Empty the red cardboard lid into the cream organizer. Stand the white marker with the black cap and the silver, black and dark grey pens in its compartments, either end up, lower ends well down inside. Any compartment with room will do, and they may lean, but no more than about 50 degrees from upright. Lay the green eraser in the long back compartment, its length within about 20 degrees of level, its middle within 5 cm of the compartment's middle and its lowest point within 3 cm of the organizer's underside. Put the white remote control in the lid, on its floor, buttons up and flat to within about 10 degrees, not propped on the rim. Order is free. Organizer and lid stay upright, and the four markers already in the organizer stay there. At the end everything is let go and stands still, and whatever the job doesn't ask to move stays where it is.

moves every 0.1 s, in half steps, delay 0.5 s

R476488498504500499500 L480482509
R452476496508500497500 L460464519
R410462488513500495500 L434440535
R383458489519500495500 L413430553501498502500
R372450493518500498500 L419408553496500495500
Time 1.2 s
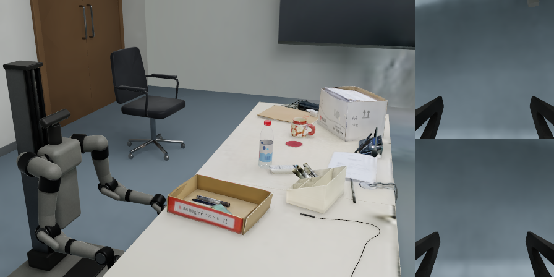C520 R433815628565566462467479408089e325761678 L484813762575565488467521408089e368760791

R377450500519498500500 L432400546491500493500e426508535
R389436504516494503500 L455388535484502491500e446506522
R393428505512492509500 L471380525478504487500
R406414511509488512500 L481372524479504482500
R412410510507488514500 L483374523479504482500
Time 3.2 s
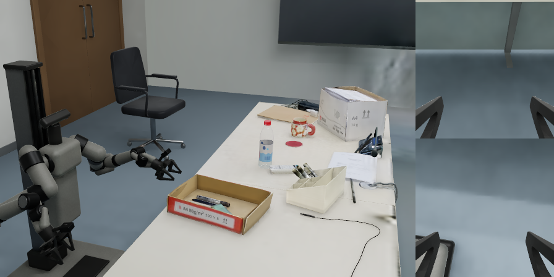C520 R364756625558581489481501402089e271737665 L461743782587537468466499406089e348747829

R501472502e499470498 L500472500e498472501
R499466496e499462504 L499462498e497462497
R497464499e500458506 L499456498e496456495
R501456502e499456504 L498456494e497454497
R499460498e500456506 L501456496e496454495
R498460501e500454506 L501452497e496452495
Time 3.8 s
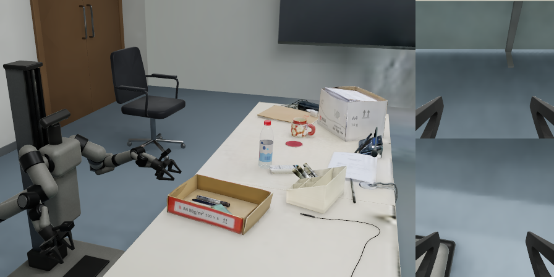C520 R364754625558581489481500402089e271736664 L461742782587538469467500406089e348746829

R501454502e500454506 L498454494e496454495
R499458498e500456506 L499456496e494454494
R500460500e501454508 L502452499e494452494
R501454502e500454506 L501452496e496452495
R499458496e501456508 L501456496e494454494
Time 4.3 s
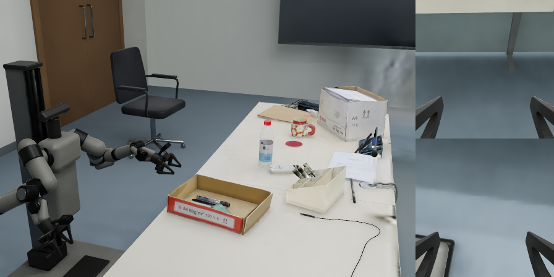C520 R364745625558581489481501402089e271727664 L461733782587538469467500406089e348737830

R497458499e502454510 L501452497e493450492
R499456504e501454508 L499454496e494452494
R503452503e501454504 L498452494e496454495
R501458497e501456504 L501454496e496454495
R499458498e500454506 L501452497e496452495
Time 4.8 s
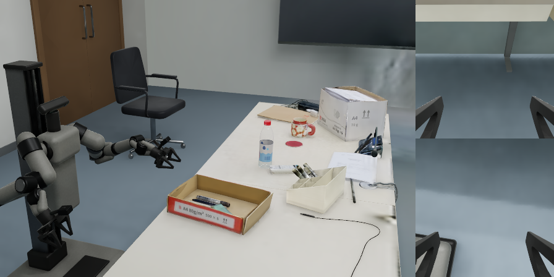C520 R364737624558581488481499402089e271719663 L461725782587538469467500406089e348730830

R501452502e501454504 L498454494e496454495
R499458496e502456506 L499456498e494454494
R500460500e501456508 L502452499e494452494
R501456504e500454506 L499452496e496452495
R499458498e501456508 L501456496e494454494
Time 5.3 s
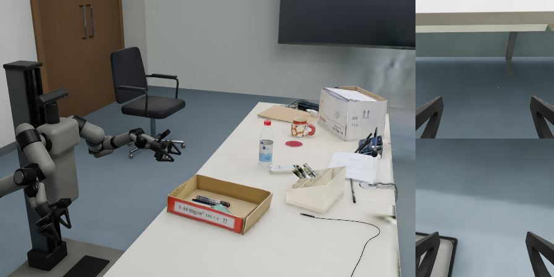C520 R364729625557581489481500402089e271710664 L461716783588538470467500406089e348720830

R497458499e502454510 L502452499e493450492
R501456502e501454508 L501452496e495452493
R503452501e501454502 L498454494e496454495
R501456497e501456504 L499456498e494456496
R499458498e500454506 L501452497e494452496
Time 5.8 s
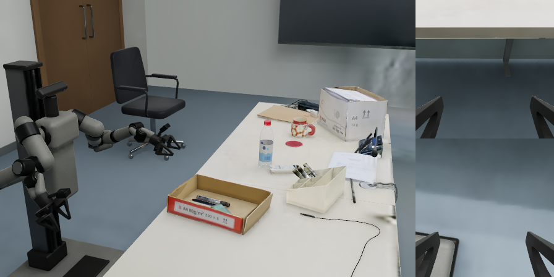C520 R364720624558581488481500402089e271702663 L461708782587538469467500406089e348712830

R501454504e500454506 L499452496e496452495
R499458498e500456506 L499454498e494454496
R497460499e501454508 L502450499e494452494
R499456503e500454506 L501452496e496452495
R499460498e501456508 L501454497e494454494
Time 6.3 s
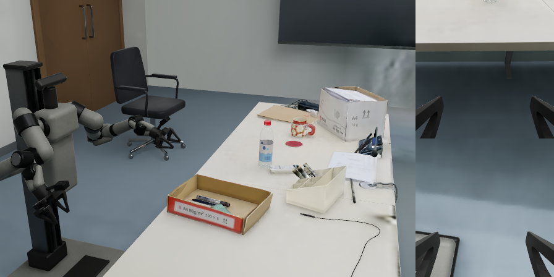C520 R364711624557581489480500402089e271693664 L461699783588538470467500406089e348703830

R500460500e502454510 L501452497e493450492
R501454504e501454508 L498454494e494452494
R503450501e501454504 L498454494e497454497
R499458496e502456506 L501456497e496456495
R499460498e501454508 L502454499e495454493
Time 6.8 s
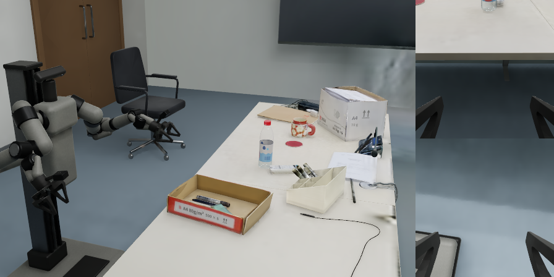C520 R364702624558581488480499402089e271684664 L461690783587538470467500406089e348695830

R501454504e501454504 L498456494e496454495
R499458498e502456506 L499456496e494454494
R499458498e501454508 L501452497e494450494
R501456504e500454506 L501452496e496452495
R503452501e501454502 L498456494e497456497
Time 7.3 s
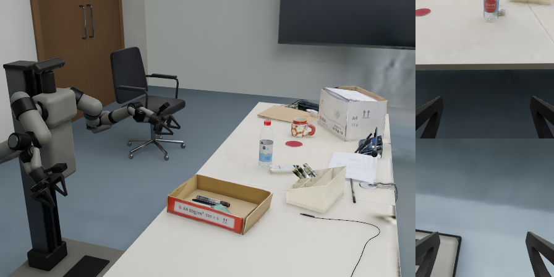C520 R364693625558581489481501402089e271675664 L461680783588538470467500406089e348684830

R499456496e501458504 L499456498e496456495
R499458498e500456506 L502452499e496452495
R501454504e501454504 L499454496e497454497
R499458498e501456504 L499456498e496456495
R499458498e500454506 L502452499e495452493
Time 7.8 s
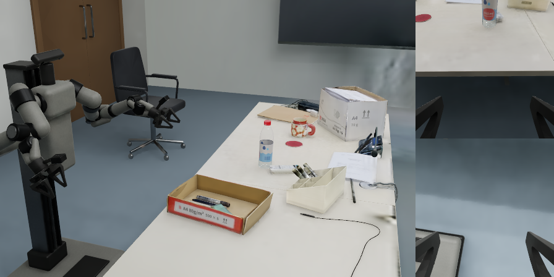C520 R364685625558581489481500402089e271667664 L461673782587538469467500406089e348676830

R501456504e501454504 L499452496e496454495
R499458498e500456506 L501456497e494454496
R497460499e501456508 L502452499e494452494
R501456502e500454506 L501452496e496452495
R500458500e501456508 L499456498e494454494
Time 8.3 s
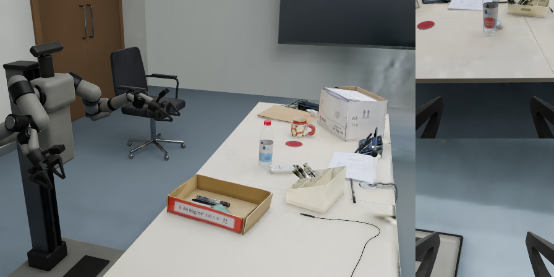C520 R364676624558581489480500402089e271658664 L461664783588538470467500406089e348668830

R497460499e502454510 L502452499e493450492
R501454502e501454508 L501452496e495452493
R503452501e501454504 L498456494e497454497
R501456496e501456504 L499456496e496454495
R499458498e500454506 L502452499e496452495
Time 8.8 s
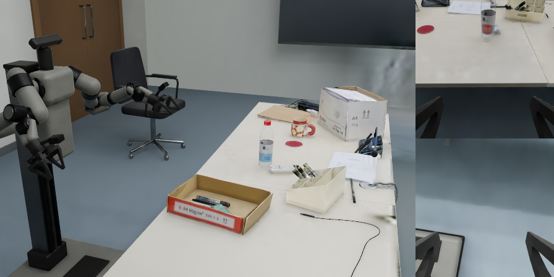C520 R364667624558581488481500402089e271649664 L461655782587538469467500406089e348660830

R501466504e499466504 L499464498e496466495
R499484498e502482506 L499480498e495480493
Re500492513 L501490497e493488492
Re500494513 L501494497e493490492
Re502494512 L501492497e493490492
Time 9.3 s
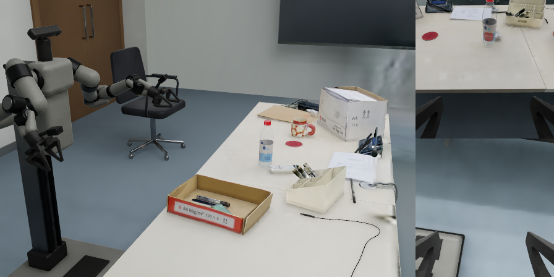C520 R364658625558581489481501402089e271641664 L461645782587538469467500406089e348651830

Re502494512 L501492497e493490492
Re502494512 L501494497e493490492
Re502494512 Le490490491
Re502494512 Le490490491
R501490504 L499496496
R504488499
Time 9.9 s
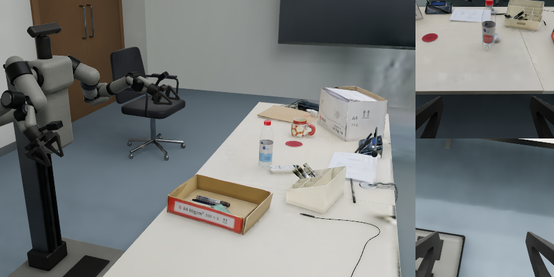C520 R364655624558581488481499402089e271638664 L461643782587537469467500406089e348648830

hold
hold
hold
hold
hold
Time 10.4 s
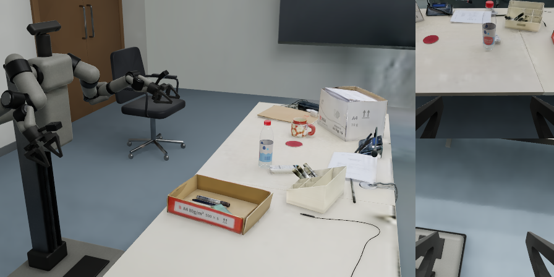C520 R364656624557581489480500402089e271637665 L461642782588537469467500406089e348647829

hold
hold
hold
hold
B504503499
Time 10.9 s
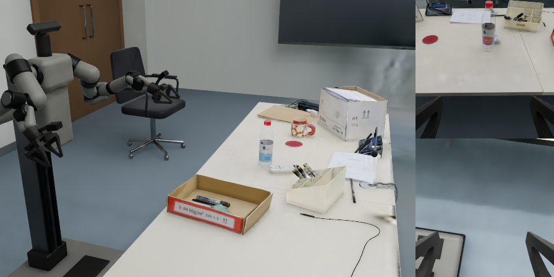C520 R364656624557581488480500402089e271637665 L461642782588537469467500406089e348647829

B508505499
B512508500
B515509500
B517510500
B517510500
B517510500
B517510500
B517510500
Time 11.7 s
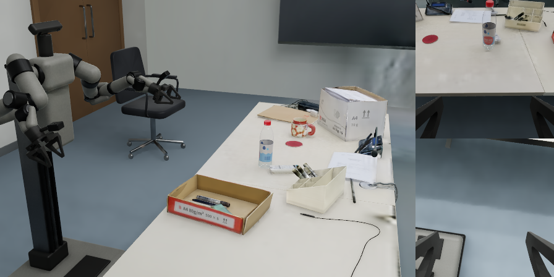C520 R366656625557581488480500402089e273637665 L463643783587537469467500406089e350647830

B516511500
B516511500
B516511500
B517510500
B517510500
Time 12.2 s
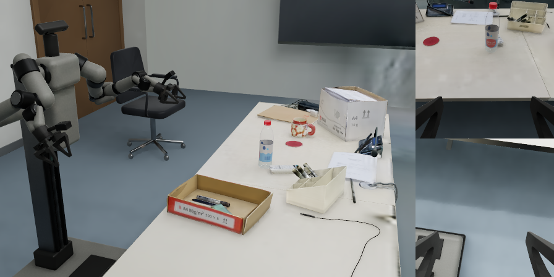C520 R372656626557581488480500402089e280637667 L470643784587537469467500406089e357647831

B517510500
B517510500
B517510500
B517510500
B516510500
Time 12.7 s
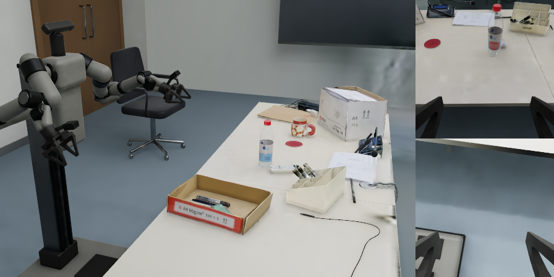C520 R378656627557581488480500402089e285637668 L475643785587537469467500406089e362647832

B516510500
B516510500
B516510500
B517511500
B517511500
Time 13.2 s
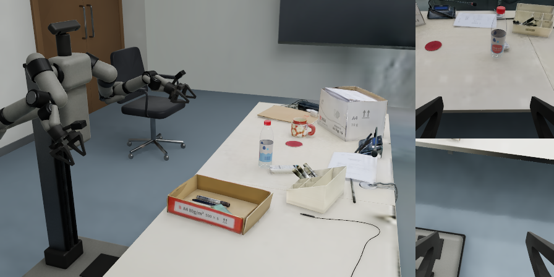C520 R384656628557581488480500402089e292637669 L482643786587537469467500406089e368647833

B517511500
B517510500
B517510500
B517510500
B516510500
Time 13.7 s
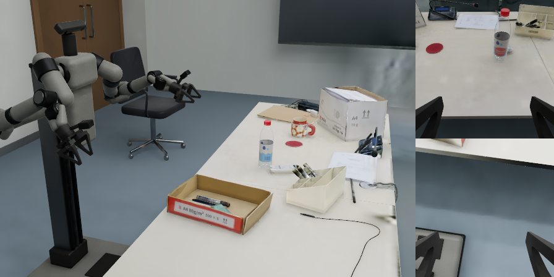C520 R390656630557581488480500402089e298637670 L488643788587537469467500406089e374647834

B516510500
B516510500
B517510500
B517510500
B517511500
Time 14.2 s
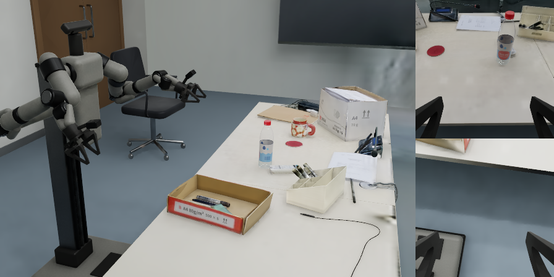C520 R397656631557581488480500402089e304637671 L494643789587537469467500406089e381647836

B517511500
B517511500
B517510500
B516510500
B516510500
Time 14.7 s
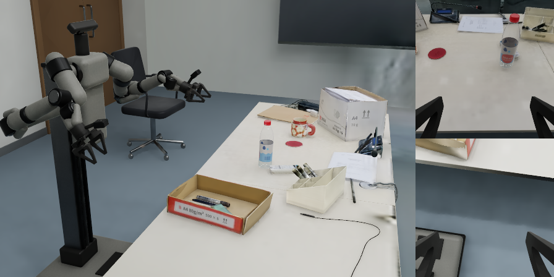C520 R403656632557581488480500402089e310637673 L500643790587537469467500406089e387647837

B516510500
B517510500
B517510500
B517510500
B517511500
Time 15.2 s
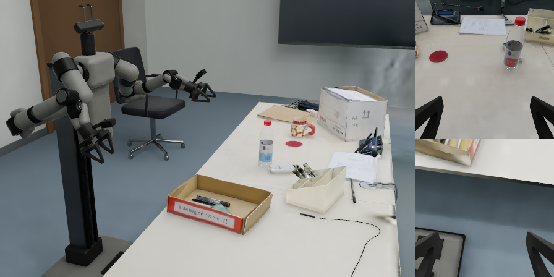C520 R409656633557581488480500402089e316637674 L507643791587537469467500406089e393647838

B516511500
B516511500
B516510500
B517510500
B517510500
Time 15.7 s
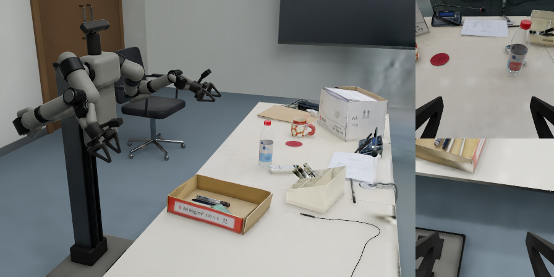C520 R415656635557581488480500402089e323637675 L513643792587537469467500406089e399647839

B517510500
B517510500
B517510500
B517510500
B516510500
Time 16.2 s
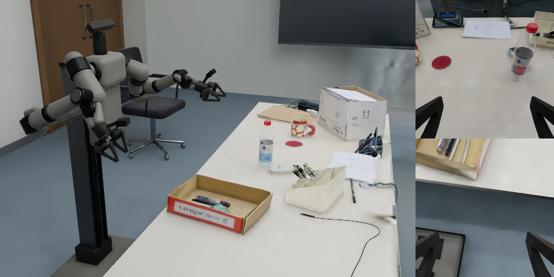C520 R421656636557581488480500402089e329637677 L519643794587537469467500406089e406647841

B516510500
B516510500
B517511500
B517511500
B517511500
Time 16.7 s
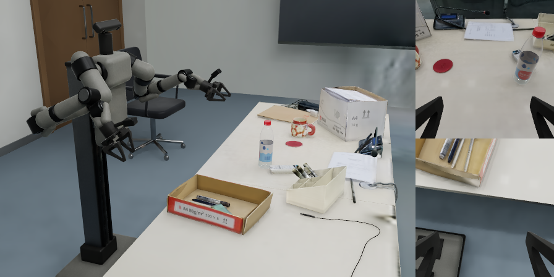C520 R428656637557581488480500402089e335637678 L525643795587537469467500406089e412647842

B517510500
B517510500
B516510500
B516510500
B516510500
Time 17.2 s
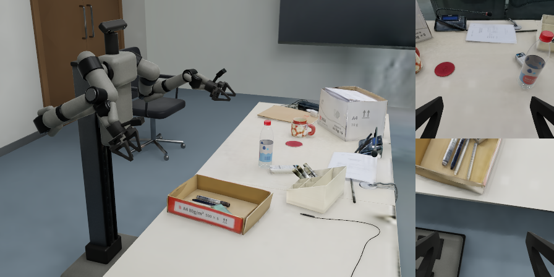C520 R434656638557581488480500402089e341637679 L531643796587537469467500406089e418647843

B517510500
B517510500
B517510500
B517511500
B517511500
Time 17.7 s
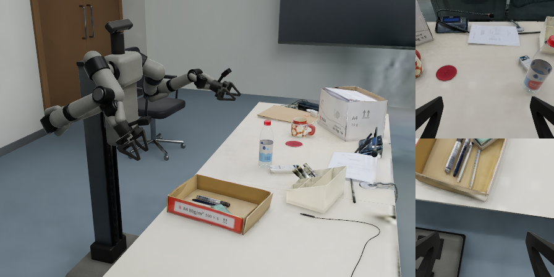C520 R440656640557581488480500402089e347637680 L537643798587537469467500406089e424647844

B516511500
B516510500
B516510500
B517510500
B517510500
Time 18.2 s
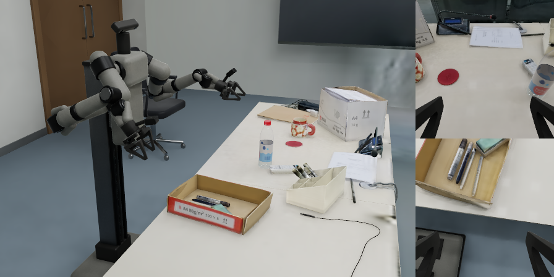C520 R446656641557581488480500402089e354637681 L544643799587537469467500406089e430647846

B517510500
B517510500
B517510500
B517510500
B516511500
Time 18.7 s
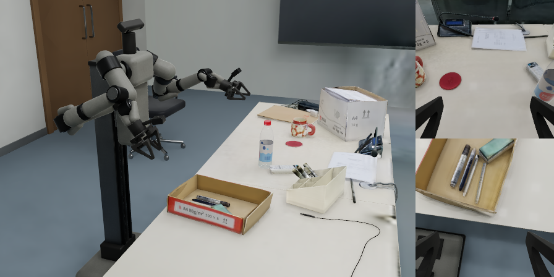C520 R452656642557581488480500402089e360637683 L550643800587537469467500406089e437647847

B516511500
B516511500
B517510500
B517510500
B517510500
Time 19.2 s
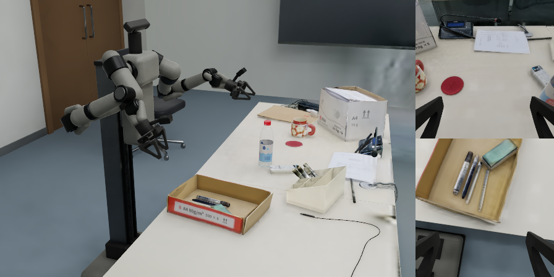C520 R459656643557581488480500402089e366637684 L556643801587537469467500406089e443647848

B517510500
B516510500
B516510500
B516510500
B517510500
